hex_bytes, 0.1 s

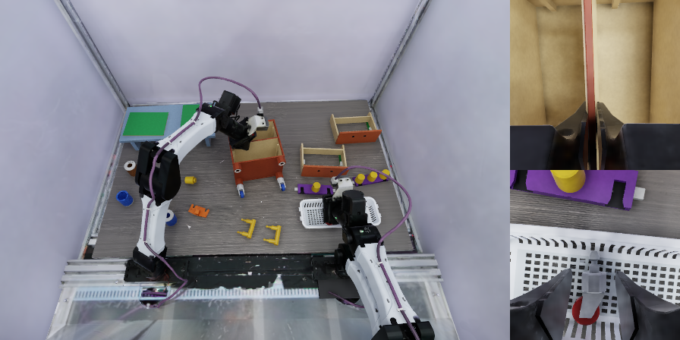R 257 885 361, -10 67 74, 99 0 14, 39. L -37 817 585, 62 78 12, 15 3 -99, 8. Camera 929, -1 86 51, 100 1 0

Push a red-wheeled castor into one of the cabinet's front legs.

7EC7FB8088017EB8018FE7FD7FD7FE800800800FFA
